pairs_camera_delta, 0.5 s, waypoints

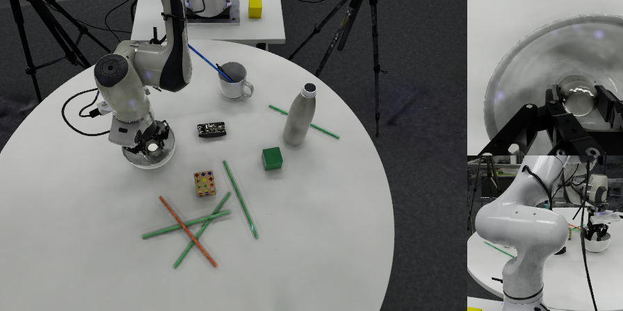R -240 -19 898, 1 45 90, 86 -46 22, 43. Camera 828, -1 -45 -89

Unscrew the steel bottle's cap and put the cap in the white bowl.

position x=+0 y=+4 z=+4 rotation rx=+0.1 ry=-0.6 rz=-0.5 grip=-18
